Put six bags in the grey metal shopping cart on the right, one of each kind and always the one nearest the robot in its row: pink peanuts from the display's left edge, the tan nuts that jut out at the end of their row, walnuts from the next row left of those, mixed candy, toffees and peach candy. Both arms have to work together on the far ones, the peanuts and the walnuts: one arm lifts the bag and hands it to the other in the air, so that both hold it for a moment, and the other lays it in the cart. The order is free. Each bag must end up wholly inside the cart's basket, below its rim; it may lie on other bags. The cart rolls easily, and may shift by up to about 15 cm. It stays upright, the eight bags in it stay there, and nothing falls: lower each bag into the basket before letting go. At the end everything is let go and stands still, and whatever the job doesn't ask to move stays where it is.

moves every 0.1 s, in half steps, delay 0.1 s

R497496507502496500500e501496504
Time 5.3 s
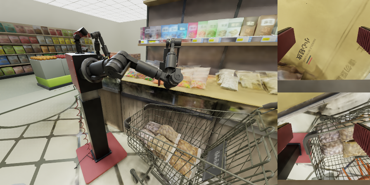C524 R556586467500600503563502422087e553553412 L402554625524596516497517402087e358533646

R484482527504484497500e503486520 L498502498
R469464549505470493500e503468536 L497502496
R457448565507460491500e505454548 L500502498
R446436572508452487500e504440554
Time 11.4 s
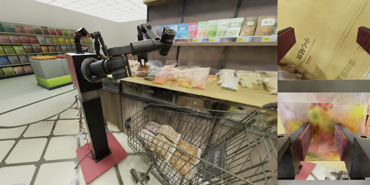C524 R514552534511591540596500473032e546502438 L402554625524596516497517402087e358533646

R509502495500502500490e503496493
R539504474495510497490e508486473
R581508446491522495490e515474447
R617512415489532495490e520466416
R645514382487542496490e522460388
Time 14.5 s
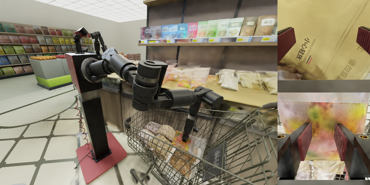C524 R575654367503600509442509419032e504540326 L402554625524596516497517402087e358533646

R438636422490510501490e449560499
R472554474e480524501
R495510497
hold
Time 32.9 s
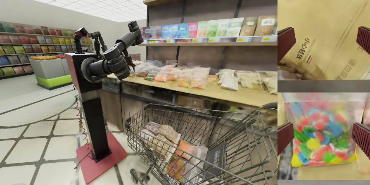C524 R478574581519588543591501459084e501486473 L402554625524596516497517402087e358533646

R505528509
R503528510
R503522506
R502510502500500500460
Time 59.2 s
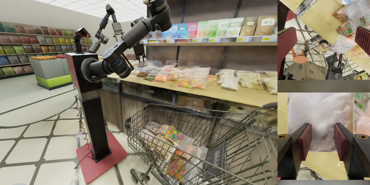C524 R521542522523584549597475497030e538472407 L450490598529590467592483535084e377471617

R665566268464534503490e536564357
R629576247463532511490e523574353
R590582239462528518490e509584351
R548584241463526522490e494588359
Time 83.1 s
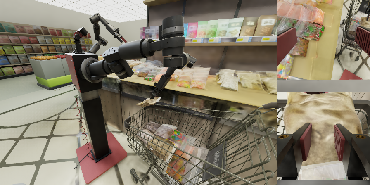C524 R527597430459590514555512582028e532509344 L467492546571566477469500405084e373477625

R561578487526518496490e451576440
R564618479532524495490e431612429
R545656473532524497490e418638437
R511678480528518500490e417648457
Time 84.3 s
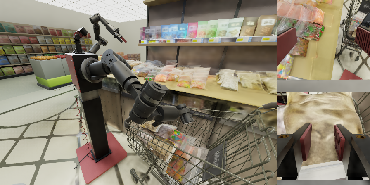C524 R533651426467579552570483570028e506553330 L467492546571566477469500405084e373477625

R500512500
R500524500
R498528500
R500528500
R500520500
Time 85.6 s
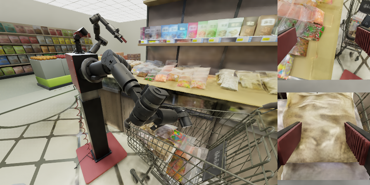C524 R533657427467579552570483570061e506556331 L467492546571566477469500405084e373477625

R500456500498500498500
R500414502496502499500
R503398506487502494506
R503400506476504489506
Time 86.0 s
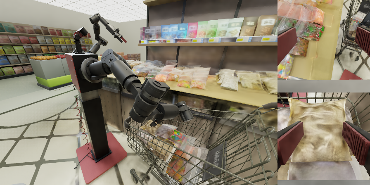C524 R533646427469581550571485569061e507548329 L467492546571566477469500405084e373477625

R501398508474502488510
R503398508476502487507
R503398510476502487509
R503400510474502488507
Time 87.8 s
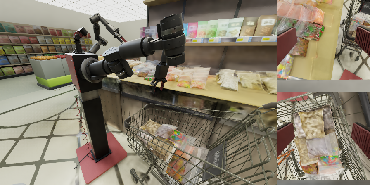C524 R539580444489598516580499561083e537503352 L467492546571566477469500405084e373477625

R468308682528494512500e546434621
R427298682531488518500e537438632
R391296671530484524500e526444636
R369308642526480529500e515454631
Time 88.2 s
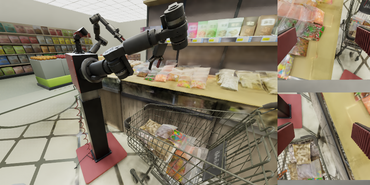C524 R530540480478591535578495563083e545491376 L467492546571566477469500405084e373477625

R368334606522478527500e507464616
R389372572516482524500e499476591
R431424538508488515500e498486555
R474470514503494506500e499494522
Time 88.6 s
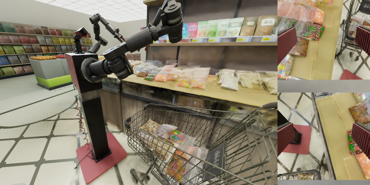C524 R506509500457580543570499572083e547484397 L467492546571566477469500405084e373477625

R494494503
hold
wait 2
L512512529498492502500e495506507
L541544605495468507500e481522525
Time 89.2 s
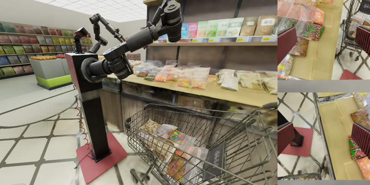C524 R504507501455579543569500573083e547483399 L468493547571567478470499404084e371479627

L564592705492438511500e464540544
L555640787490416516500e443556557
L523596687494448511500e461538536
L492616709496442513500e453542537
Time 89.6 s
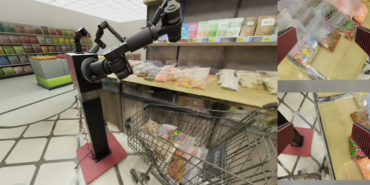C524 R504507501455579543569500573083e547483399 L478514592569573506517492402084e364486635

L456674795496412515500e428556545
L457626704500444512500e448538530
L427620682500450514500e447534524
L390648718500432514500e435540524
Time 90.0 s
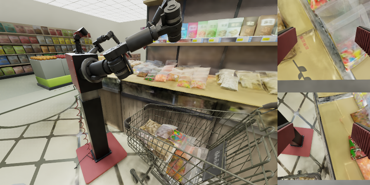C524 R504507501455579543569500573083e547483399 L471539632555577531556493418084e354494640

L371646698504440516500e434538520
L408592616504464512500e455524510
L460538542501486506500e484508504
L491508509
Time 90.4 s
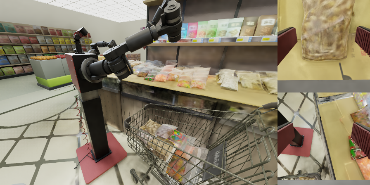C524 R504507501455579543569500573083e547483399 L451562664534581548582500442084e344500644

hold
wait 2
L505510503
L509520509500502500500
L510524511
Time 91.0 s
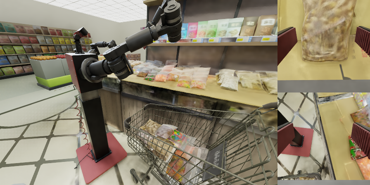C524 R504507501455579543569500573083e547483399 L452564665535581548581499442084e344500644

L509526509
L507522509
L507522509500502500500
L507524509
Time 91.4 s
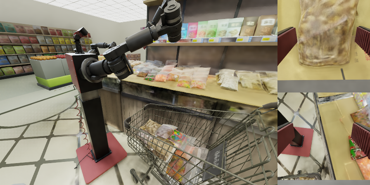C524 R504507501455579543569500573083e547483399 L453568667535581548581499441084e344501644

L508526511
L508526511500502502500
L507522509
L503510504500502500460e501512504
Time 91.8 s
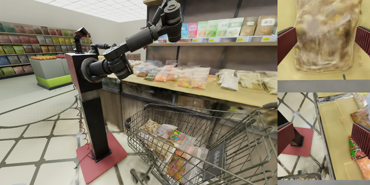C524 R504507501455579543569500573083e547483399 L455573669535581547580500440084e345502644

L500502500500500500460e498512502
L500502500500500500460
L498502500500500500460
L500502500500500500462
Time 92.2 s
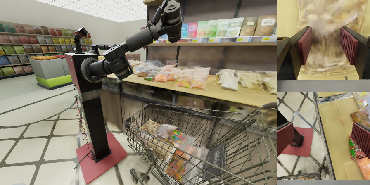C524 R504507501455579543569500573083e547483399 L455574670535581547580500441037e345503645

L500500500500500500465
L502500500500500500466
L500500500500500500466
L496458484500504500490
L494414471500506500490
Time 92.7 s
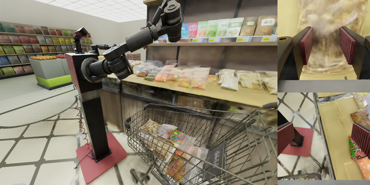C524 R504507501455579543569500573083e547483399 L454572668534581547580501440035e345503645

L501402449500514498490
L508410430500522498490
L507414422500524498490
L505414422500524498490
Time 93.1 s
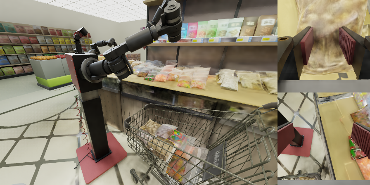C524 R504507501455579543569500573083e547483399 L454556658540581542572500431034e344500644

L507414422500524498490
L507414422500524498490
L507414422500524498490
L507414422500524498490
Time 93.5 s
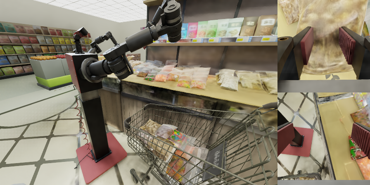C524 R504507501455579543569500573083e547483399 L455537639548582533556500417034e347495642

L506448455500514498490
L504482487
hold
hold
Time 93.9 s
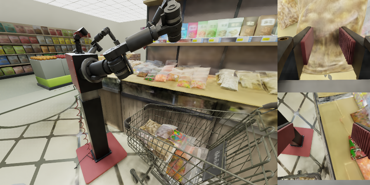C524 R504507501455579543569500573083e547483399 L456530633550581530551500414034e349492641

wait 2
L510498486500506500490e508496497
L539494450502520502490e531490491
L576488398504538501490e564480481
L603488346505554503490e592476467
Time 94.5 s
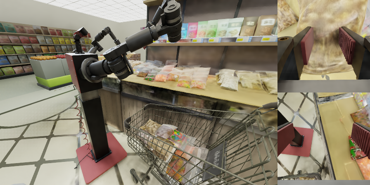C524 R504507501455579543569500573083e547483399 L464528623554581523537502407034e356490638

L615492300503566504490e613476454
L615498257500574502490e622480438
L601506229500578500490e627486425
L577512218496578499490e623496416
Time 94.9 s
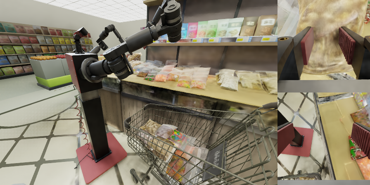C524 R504507501455579543569500573083e547483399 L485526582558581499491505400034e376486629

L553516220494574499490e614504409
L527518239494564499490e600510407
L509516279492552497490e581514418
L498514329492540497490e557516435
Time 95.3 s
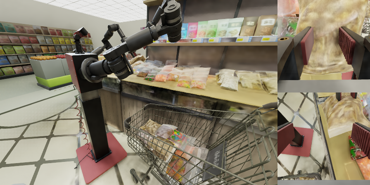C524 R504507501455579543569500573083e547483399 L495529528551579467443502418034e397487612

L495510398496524499490e534510459
L496506460498508500490e514504482
L499502492
hold
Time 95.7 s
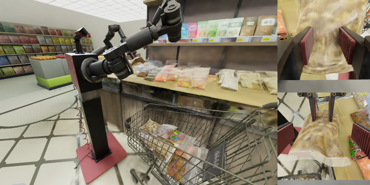C524 R504507501455579543569500573083e547483399 L495530509546578457432501427034e404489604

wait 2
R495526507e503508493
R482586519500498498500e509522480
R468632517500494498500e512530470
R468614505e510524472
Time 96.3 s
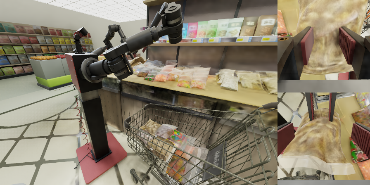C524 R501518504455579543567498574083e548485398 L495530509546578457432501427034e404489605

R486554498e504512487
R498512498
hold
hold
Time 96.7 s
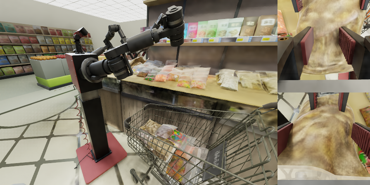C524 R498529504455579541566499575083e549488394 L495530509546578457432501427034e404489605

hold
R500500500500500500460
R500500500500500500460
R500500500500500500460
R500500500500500500460
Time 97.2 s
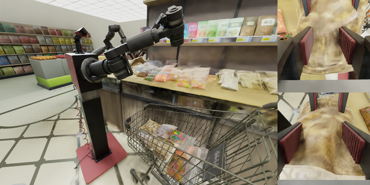C524 R499528505455579542567499574038e549488394 L494531509546578457431500427034e404489605

R498500498498498500462
R498500498498498502467
R498502498500500502467
R498502498500500500467
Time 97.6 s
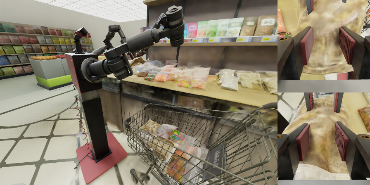C524 R499528505455579542567499574034e549488395 L494531509546578457432500427034e404489605

hold
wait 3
L502498500500500500533
L500500500500500500533
L500500500500500500529
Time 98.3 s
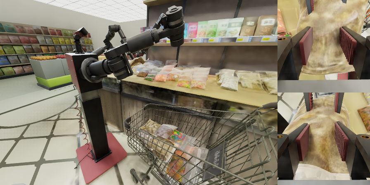C524 R499528504455579542567499574034e549488394 L495531509546578457432500427046e404489605

L498502500500502502511
L498502500
hold
hold
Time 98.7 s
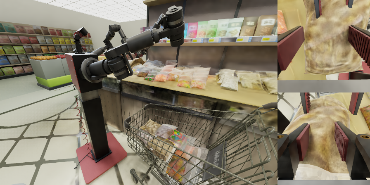C524 R498529504454579541566500575033e549488394 L495530510546578457432501427066e403488605

L479464519500500500510
L457426540500500500510
L450408548500500498518
L449408550500500498512
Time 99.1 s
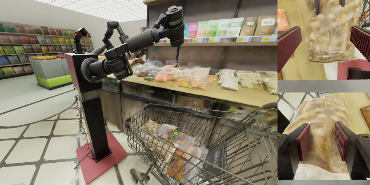C524 R498529504454579541566500575034e549488394 L489521515546578457432500427075e401486607

L470446529500500500508
L493484509
hold
hold
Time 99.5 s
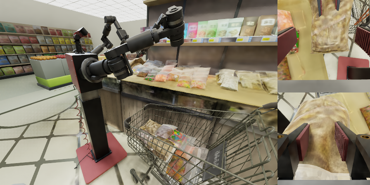C524 R498529504454579541566500575034e549488394 L484511520547577457432501427084e396482609

hold
R509506495e499500494
R533528477498500498490e498504474
R559556449494500499490e496508446
R580580422492500499490e491514423
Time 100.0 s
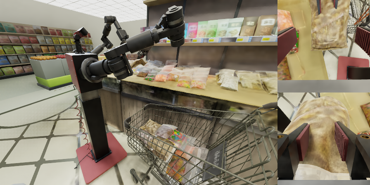C524 R502533500455580539565500576034e548489390 L484511520547577457432501427084e396482609

R586594399492500503490e484520403
R579606377493500507490e474526393
R565608361494502511490e466532388
R542606357496502517490e460534391
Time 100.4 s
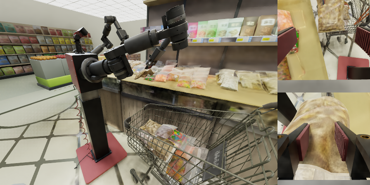C524 R519553479452580535563503578034e545493371 L484511520547577457432501427084e396482609

R517600362499500520490e455536399
R497586377503500520490e455536412
R482568400505502520490e457534427
R479550424505502518490e464526447
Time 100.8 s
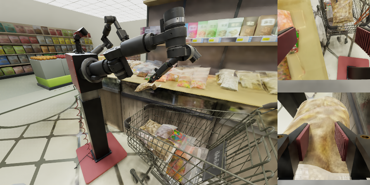C524 R521574449441572536561511579034e535501351 L484511520547577457432501427084e396482609

R484530456503502510490e477516469
R492510483e490506487
R497500496
hold
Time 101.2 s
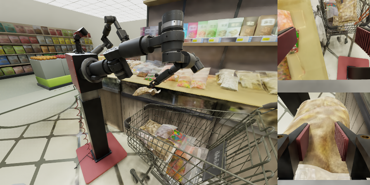C524 R519578444438569538561512578034e531503345 L484511520547577457432501427084e396482609

hold
hold
R503506495e500500498
R518522483503498493490e492508489
R533544463506498487490e480522473
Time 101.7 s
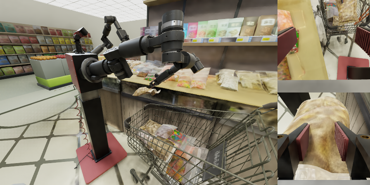C524 R520579443439569537560511579034e531504344 L484511520547577457432501427084e396482609

R545564447509496480490e468536460
R549584432511494476490e459548453
R543600421511494476490e452560448
R534616412509492478490e447570451
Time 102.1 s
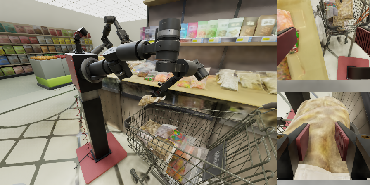C524 R529594431448575540556495583034e524512337 L484511520547577457432501427084e396482609

R517628409509486478490e443580456
R499634411507484481490e440586462
R478636420508482485490e441588470
R460634431506478489490e443588480
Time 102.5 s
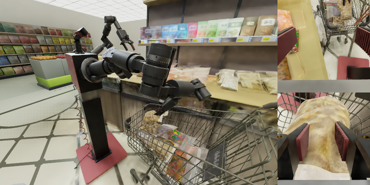C524 R532620412456581539543480588034e513528328 L484511520547577457432501427084e396482609

R448626445505478493490e448584489
R442610460507478495490e455576496
R443592472506480497490e462562499
R453568482504484499490e472546502
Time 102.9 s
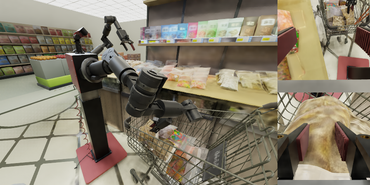C524 R522645401454582535525474593034e502543325 L484511520547577457432501427084e396482609

R471538492502490500490e484528502
R488514498e492512501
R496504501
hold
